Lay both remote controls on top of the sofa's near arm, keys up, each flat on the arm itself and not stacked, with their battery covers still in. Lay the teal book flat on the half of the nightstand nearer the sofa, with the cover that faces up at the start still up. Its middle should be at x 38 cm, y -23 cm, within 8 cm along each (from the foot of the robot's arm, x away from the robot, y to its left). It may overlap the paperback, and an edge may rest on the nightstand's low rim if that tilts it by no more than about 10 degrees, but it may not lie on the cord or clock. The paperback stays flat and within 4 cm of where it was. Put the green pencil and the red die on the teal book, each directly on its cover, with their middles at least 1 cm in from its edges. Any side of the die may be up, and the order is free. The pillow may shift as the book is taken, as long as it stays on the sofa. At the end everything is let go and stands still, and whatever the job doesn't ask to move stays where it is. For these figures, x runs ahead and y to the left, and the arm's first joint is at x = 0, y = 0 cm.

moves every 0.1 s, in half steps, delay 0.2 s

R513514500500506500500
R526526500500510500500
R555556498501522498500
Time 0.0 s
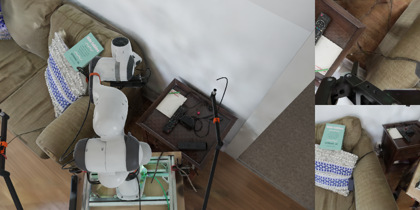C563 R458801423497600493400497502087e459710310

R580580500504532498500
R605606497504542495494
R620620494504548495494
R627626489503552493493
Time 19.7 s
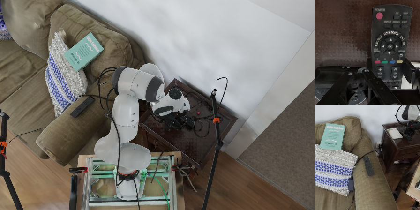C563 R523890419504600499419503558049e475728387

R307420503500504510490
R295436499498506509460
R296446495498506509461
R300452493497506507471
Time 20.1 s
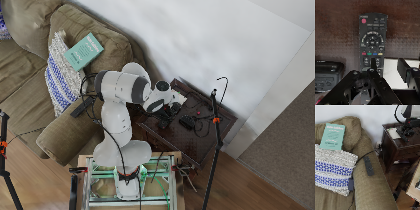C563 R505879424504600501418503558033e463720379

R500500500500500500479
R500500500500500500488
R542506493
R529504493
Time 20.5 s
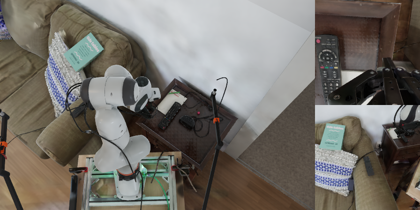C563 R483875428504600502418502557000e455716372

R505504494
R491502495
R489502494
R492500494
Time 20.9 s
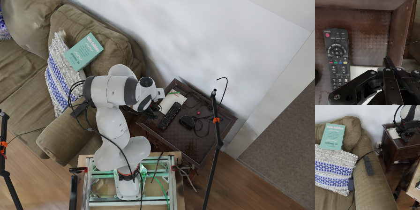C563 R488876428505600502419503558000e456717373

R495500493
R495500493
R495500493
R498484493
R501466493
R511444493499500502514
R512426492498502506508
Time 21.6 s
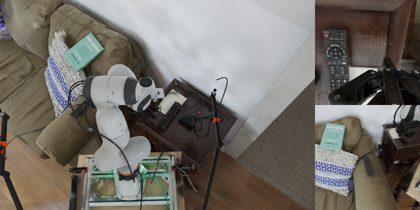C563 R488875428505600502418503557000e456716372

R526442487497504510535
R538466485494504513526
R568506480491502514540
R598538484489500514540
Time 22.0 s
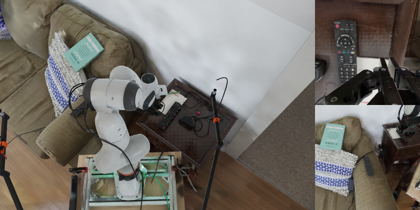C563 R494869428505600501419503558020e458714369

R614554489486500514540
R619566496486498511535
R595560500485498509525
R570552505488498508516
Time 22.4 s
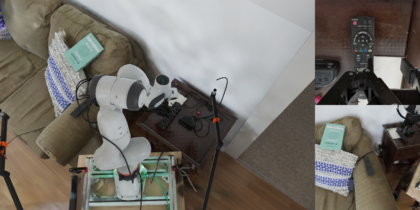C563 R509873424498600497419500559057e463717374

R536534509491498505507
R516518513495498503500
R503508513
R498502509
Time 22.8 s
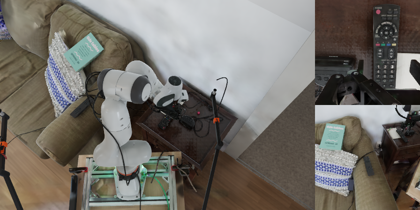C563 R518879424496600492419501559073e466723382

R499498507
R501498506
R502498504
R503498503
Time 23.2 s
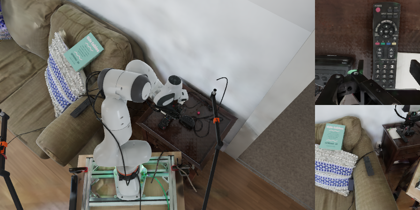C563 R517879425496600492419501558073e466724384

hold
hold
hold
hold
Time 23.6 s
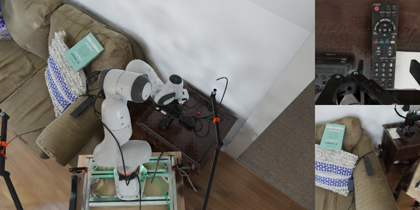C563 R517879425495600492419500558073e466724384

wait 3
R500520500
R499542502500498500500
R497570503
R501590506501496498500
R508590506
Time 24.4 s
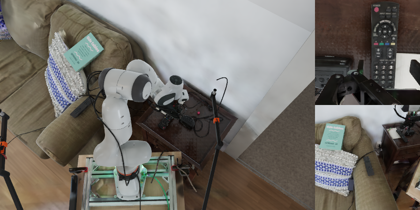C563 R516882425493599492419499558073e467725386

R512582504502498494500
R513558506502500494500
R512538507502500494500
R510518510502500494500
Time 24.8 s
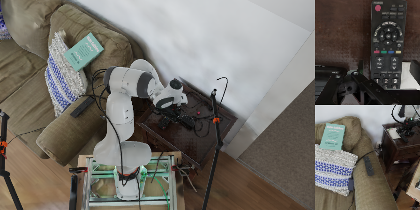C563 R516895424492599491418499557073e470733393

R510506510505500494500
R508502509505500494500
R507500508504500495500
R506500505504500495460
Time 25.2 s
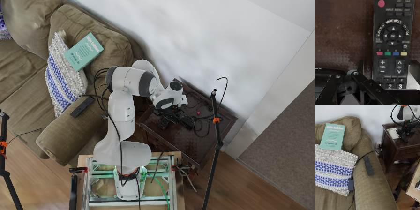C563 R516897425492599491418499557073e471736396

R506500505504500495460
R506500502504500495460
R503500500503500497460
R501500496500500497460
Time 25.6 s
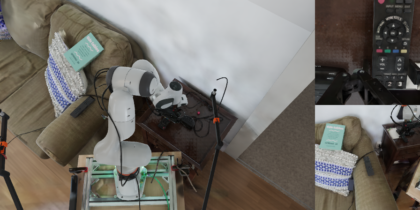C563 R517897426494599492418499557055e471736396

R501500496500500497460
R501500496500500497460
R501500496
R501500496
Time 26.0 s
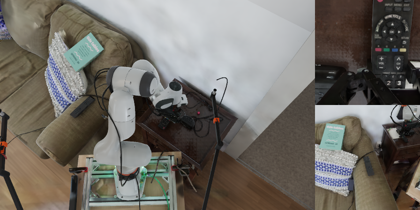C563 R517897426494600492418499557050e472736395

R501500496
R501500496
R498480496
R494462495
R481422495
R468386495
R423374497
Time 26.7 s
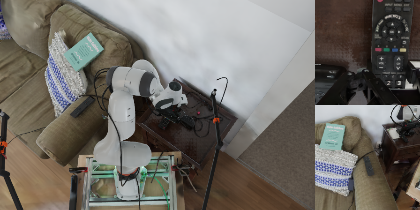C563 R517896426495600492417500556050e471735395

R377378496499504507490
R334400492498506509490
R310422487498506509490
R301438485497506507490
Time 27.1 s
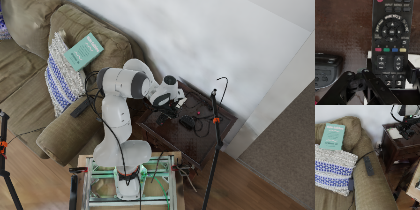C563 R508882430498600494417502555050e462725385

R302444484495506506490
R309446485496506505490
R315448487497508503490
R318450484497508503490
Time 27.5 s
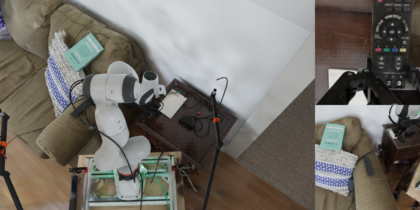C563 R482876431497600493417501556050e454718376

R319452479497508503490
R321454471496508505490
R318458464496506505490
R320462455495506503490
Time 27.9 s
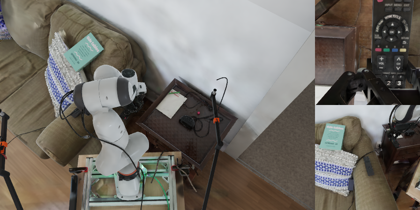C563 R452871432497600495418500557050e448714367

R321466448493506502490
R324470438493506502490
R328474433492506501490
R332478428493506499490
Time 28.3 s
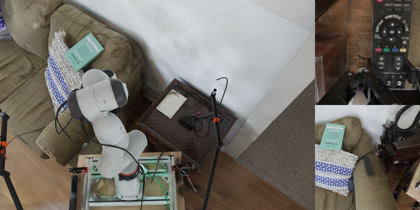C563 R427868429495600496419499558050e444713362

R335480428493506499490
R338484420494506498490
R342490416493506497490
R344496413493506497490
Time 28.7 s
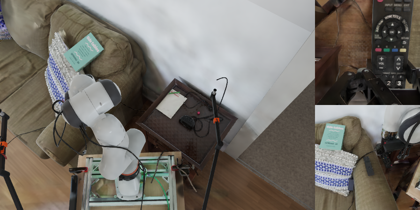C563 R397866419493600496419497559050e438713357

R347502412492506494490
R349508414492508494490
R347510415493508492490
R358526424493506492490
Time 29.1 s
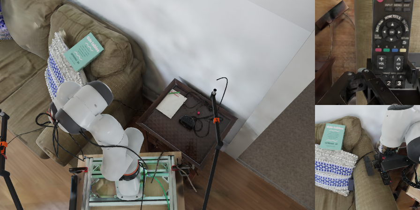C563 R376865408491600495420496559050e433714354

R368542434493506492490e417544510
R397566455495506491490e411556524
R422586476495506491490
R455584495496506492490
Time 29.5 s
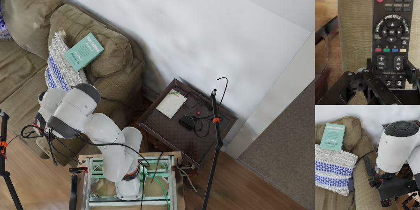C563 R352868394491599494420497560050e421719354

R477576507499504494490
R488554508499504494490
R491532505
R492516501
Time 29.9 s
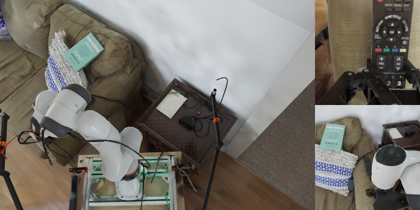C563 R347880393493600493421499561050e412725357

R491510498
R494508498
R497506497
R497506497
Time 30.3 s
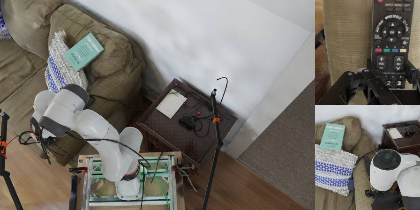C563 R346882394494600493421499561050e410728359

R497506497
R497506497
R497506497
R498506499
R500506497
R501504496
R503504497
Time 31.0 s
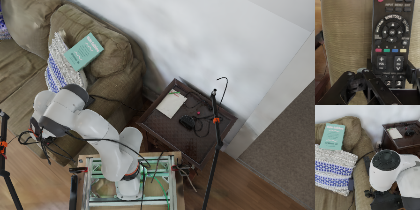C563 R346882394494600493422499562050e410728359

R503504497
R503504497
R504504495
R504504495
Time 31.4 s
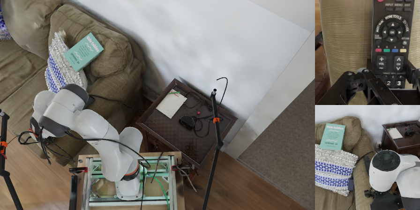C563 R346882394494600493422499562050e410728359

R504504495
R504504495498500499522
R504504495498500499522
R504504495498500499522
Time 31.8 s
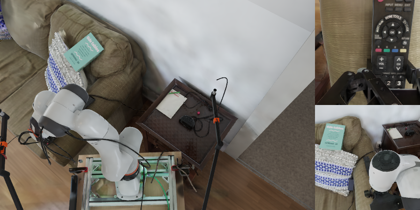C563 R346882394494600493422499562050e410728359

R504502498498500499516
R508480509500500500507
R512460517
R529428534503496497500
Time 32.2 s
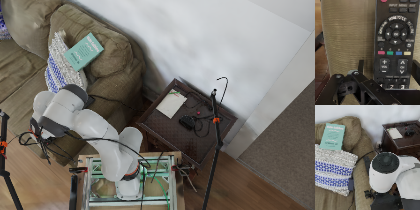C563 R346884393495600492422501562072e410729359

R546400548503490493500
R568382568509478482506
R584376578515466471506
R593382583520456462509
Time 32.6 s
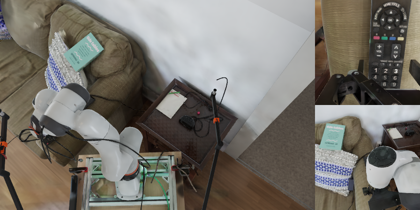C563 R348878399497600494420502559073e412726359

R593392583521448458505
R586408585522446454506
R580420588522444454500
R571434593521440452500
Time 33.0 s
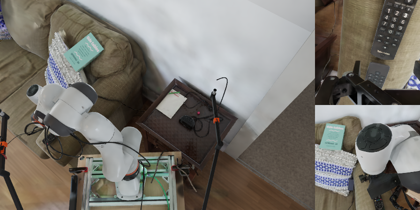C563 R363862416520598508409515538083e420720356

R566444597521438452500
R558452601519438451500
R552462604520438450500
R547472605519438448500
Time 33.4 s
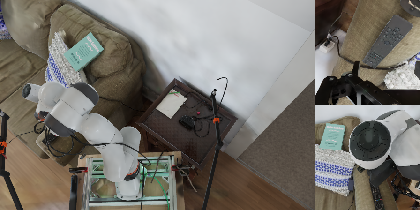C563 R372854430535590527407532518085e420719355

R541478605520438447500
R533484599520438447500
R526486595518438445500
R519490588518438445500
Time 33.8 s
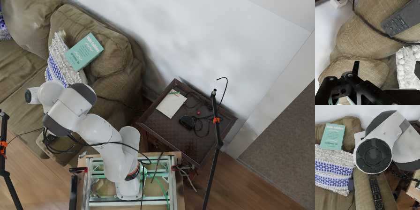C563 R381850449545572553417556494085e417722356

R512494584518438445500
R505500576520438447500
R499504571519438448500e461534504
R494510565517440450500e458538504
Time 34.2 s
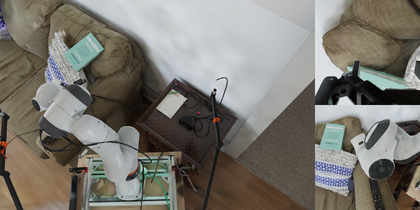C563 R385848462544554572437575482085e412726357

R492516561519442451500
R492516558519442451500
R490518556522442451500
R488516552523442449500
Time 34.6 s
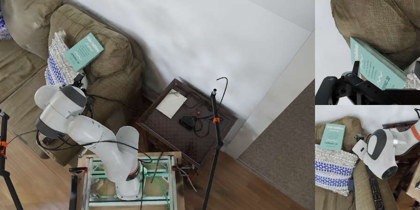C563 R384849474527532591469592476085e405733358

R488514552523444449500
R487514551523444449500e457558509
R488514552525444450500
R493522551522448454500
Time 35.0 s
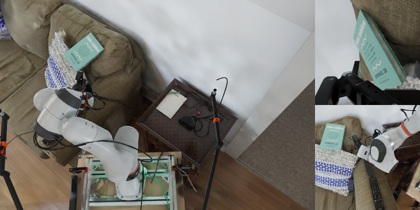C563 R382851483504516599500599484085e399741360

R500532551518454458500
R503540547514468467500
R506544541510478475500
R506532528507488485500
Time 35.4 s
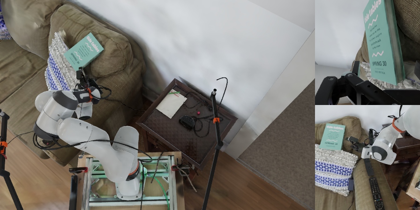C563 R380854490482507598522598497085e394749362

R507518516505494491500
R508504509
R511496506
R512490504
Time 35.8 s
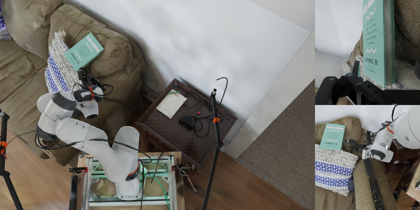C563 R379859493474505597529596503085e391757365

R515490504
R514492501
R511494499
R508498496
